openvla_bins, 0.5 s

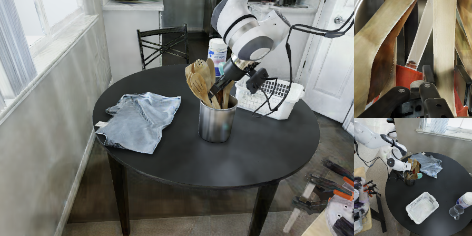R 133 -92 900, -45 53 72, -56 46 -69, 25. Camera 607, 2 -83 -56

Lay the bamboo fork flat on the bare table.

124 101 116 127 129 128 1
